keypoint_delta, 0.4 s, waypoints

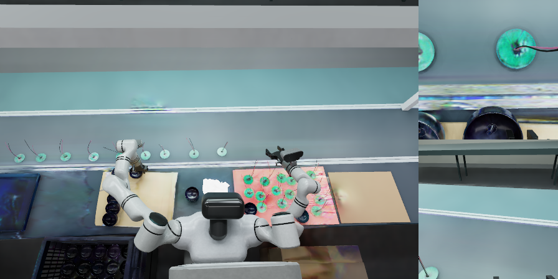R 363 1140 533, -24 57 79, 96 3 27, 64. L -373 1299 464, 0 100 -3, 100 0 2, 23. Camera 1338, 1 89 46, 100 -1 0

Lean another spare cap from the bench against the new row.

L517445495504499500495499500
